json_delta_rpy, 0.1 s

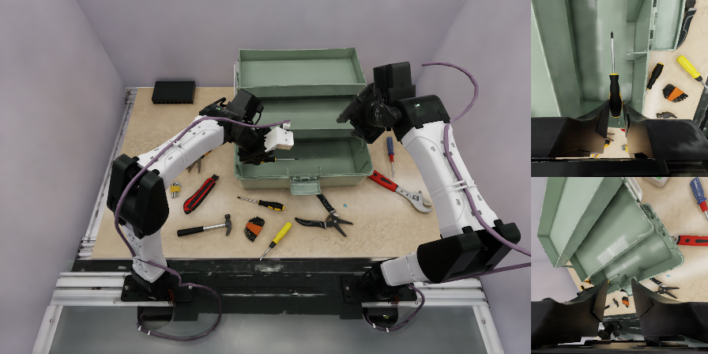R 367 -208 277, 65 7 -75, -48 -72 -49, 45. L 353 31 136, 12 -52 -84, -99 -5 -11, 27. Camera -109 12 864, 48 0 -88, 0 -100 0

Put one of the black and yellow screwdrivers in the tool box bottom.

{"right": {"grip": 0.50}, "left": {"position": {"x": 2.2, "y": -2.2, "z": -10.5}, "rotation": {"roll": -0.1, "pitch": -0.1, "yaw": -0.2}, "grip": 0.00}}
